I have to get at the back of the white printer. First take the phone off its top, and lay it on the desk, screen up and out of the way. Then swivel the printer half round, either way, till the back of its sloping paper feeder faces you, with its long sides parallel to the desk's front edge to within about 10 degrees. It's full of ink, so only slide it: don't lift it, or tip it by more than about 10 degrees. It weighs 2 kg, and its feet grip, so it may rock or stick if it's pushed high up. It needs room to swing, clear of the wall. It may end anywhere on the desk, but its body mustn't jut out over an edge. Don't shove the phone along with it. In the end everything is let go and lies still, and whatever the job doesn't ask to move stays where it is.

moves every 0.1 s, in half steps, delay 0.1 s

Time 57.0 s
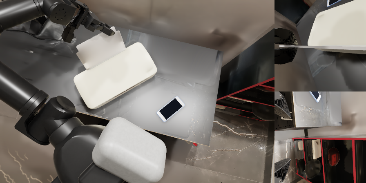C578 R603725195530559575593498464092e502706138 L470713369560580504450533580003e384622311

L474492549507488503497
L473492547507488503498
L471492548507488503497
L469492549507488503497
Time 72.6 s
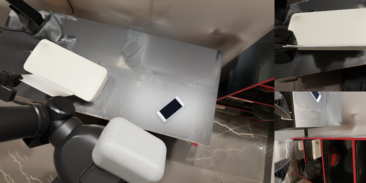C578 R603725195530559575593498464092e502706138 L367708307512595528458531415003e394582253

L532510464494494490497
L533510466494494490497
L534510467494494490497e516490523
L537510468494496490497e517488532
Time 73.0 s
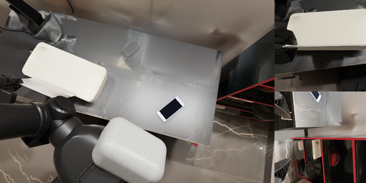C578 R603725195530559575593498464092e502706138 L368708303513595528462531413003e397580255

L536510471495496491497
L535510474495496491497
L537510475494498490497
L537510475495498489497e508496525
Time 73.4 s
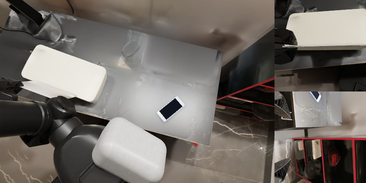C578 R603725195530559575593498464092e502706138 L369708300512595528465530411004e400578258

L537508475495498489497e509496527
L535510476495498491497
L535510481495498491497
L535510481496498490497
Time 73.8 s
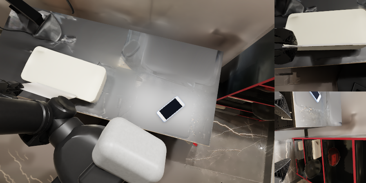C578 R603725195530559575593498464092e502706138 L369708298512595528467530411004e401578260

L535510481495498489497
L535508481495498489497e503498517
L537508480495498491497e504498518
L535510481495498491497
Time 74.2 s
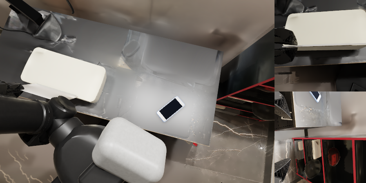C578 R603725195530559575593498464092e502706138 L370708296513595527469530410004e402577261

L535510484496498490497
L535508484496498490497
L535508481496498490497
L535510481495498489497
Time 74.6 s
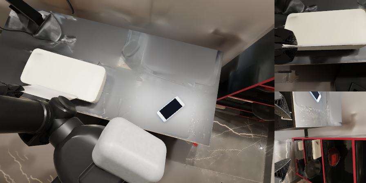C578 R603725195530559575593498464092e502706138 L371708295513595528470530409004e402577261

L533510485496498490497
L532508487496500490497
L533508489496500490497e499500514
L533510489496500490497e499500514
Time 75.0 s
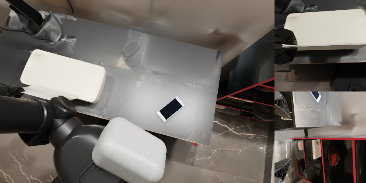C578 R603725195530559575593498464092e502706138 L371708294513595528471531409004e403577261

L533510489495500491497
L531508490496500490497
L531508490496502490497
L531510490496502490497
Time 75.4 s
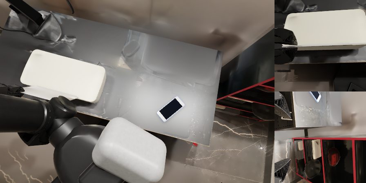C578 R603725195530559575593498464092e502706138 L371708294513595528471530409004e403577262

L531510490498500492497
L531508490498500492497
L531508490496500490497
L531510490495500491497
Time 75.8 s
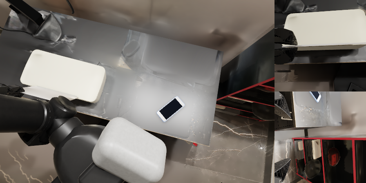C578 R603725195530559575593498464092e502706138 L371708294513595528471530409004e403577262

L531510490495500491497
L533508492498502492497
L533508492498502492497
L533510492496500490497
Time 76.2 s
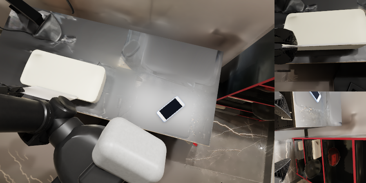C578 R603725195530559575593498464092e502706138 L371708293513595527471530409004e403577262

L531510493496500490497
L531508493496500490497
L531508493498500492497
L531510493498500492497
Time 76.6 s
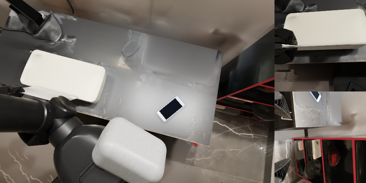C578 R603725195530559575593498464092e502706138 L371708293513595527471530409004e403577262

L531510493498500492497
L531508493498500492497
L531508493498500492497
L531510493496500490497
L531510493496500490497
L531508493498500492497
L531508493498502492497
L531508493498502492497
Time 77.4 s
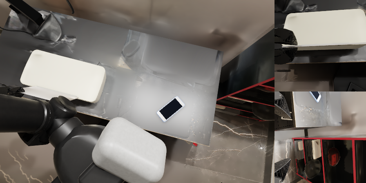C578 R603725195530559575593498464092e502706138 L371708293513595527471530409004e403577262

L531510493496500490497
L531510493496500490497
L531508493498500492497
L531508493498500492497
L531508493498500492497
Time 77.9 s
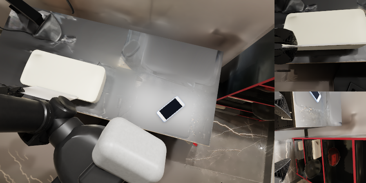C578 R603725195530559575593498464092e502706138 L371708293513595527471530409004e403577262

L531508493498500492497
L531510493496500490497
L531510493496502490497
L531508493498502492497
L531508493498500492497
L531508493498500492497
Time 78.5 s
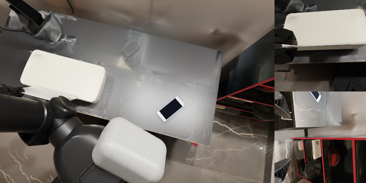C578 R603725195530559575593498464092e502706138 L371708293513595527471530409004e403577262

L523506495498500492534
L516502495498500492534
L508498498499500494540
L506494499500500496539
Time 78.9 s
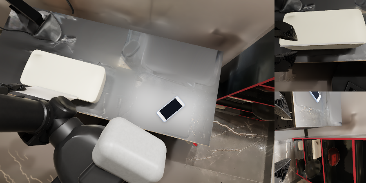C578 R603725195530559575593498464092e502706138 L371708293515595526471529409037e403577262

L511486495500498496540
L510478494500498496540
L505474492501498497530
L505474492501500497518
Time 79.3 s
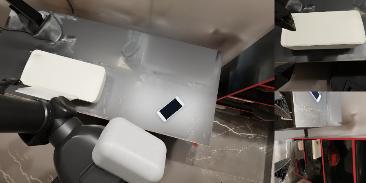C578 R603725195530559575593498464092e502706138 L371703291516595526472530409085e405576261

L507476493499500498507
L506476494
L506474494
L506476494
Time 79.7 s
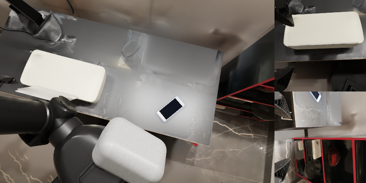C578 R603725195530559575593498464092e502706138 L371698289516595526471529409092e408575260

L508488498
L510500501e501500513
L513504502e498500515
L512504500
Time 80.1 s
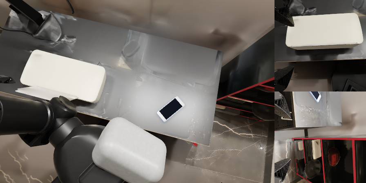C578 R603725195530559575593498464092e502706138 L370696289515595526471529409092e410574260

L512504500
L513504499
L510504501
L505502501
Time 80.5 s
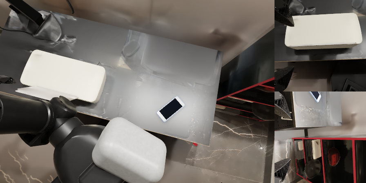C578 R603725195530559575593498464092e502706138 L371696289516595526472529409092e410574260

hold
hold
hold
hold
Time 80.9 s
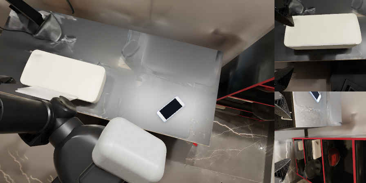C578 R603725195530559575593498464092e502706138 L371696289517595526472530409092e409574261

hold
hold
hold
hold
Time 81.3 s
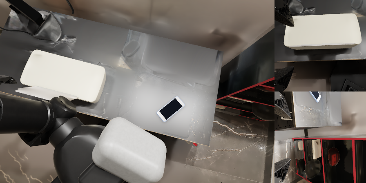C578 R603725195530559575593498464092e502706138 L371696289517595526472530409092e409574261

hold
hold
hold
hold
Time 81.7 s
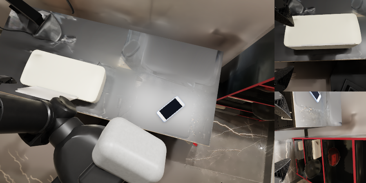C578 R603725195530559575593498464092e502706138 L371696289517595526472530409092e409574261

done
